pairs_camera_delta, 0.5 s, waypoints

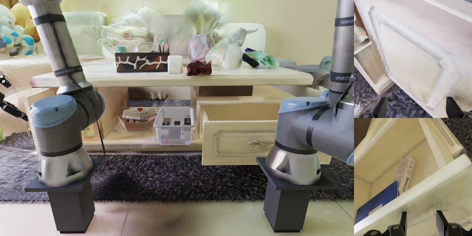R 567 43 831, -33 25 91, 76 64 10, 41. L -671 -3 943, 48 54 69, 71 22 -67, 76. Camera 493, -1 -94 -33

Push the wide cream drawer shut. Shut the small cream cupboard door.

R: position x=+0 y=-11 z=+33 rotation rx=-0.1 ry=-0.2 rz=-0.3 grip=-1 | L: position x=+40 y=+0 z=+0 rotation rx=+1.5 ry=-4.5 rz=-2.6 grip=-1
